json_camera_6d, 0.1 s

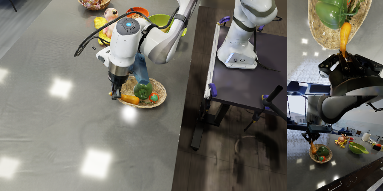R -121 0 879, -22 58 78, 13 81 -57, 17. Camera 805, 1 -57 -82
{"arm": {"position": [-0.121, 0.000, 0.879], "rotation": [0.965, 0.022, 0.260, 0.135, 0.812, -0.568], "gripper": 0.017}}

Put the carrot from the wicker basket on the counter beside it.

{"arm": {"position": [-0.121, -0.009, 0.852], "rotation": [0.972, 0.061, 0.225, 0.081, 0.816, -0.572], "gripper": 0.000}}
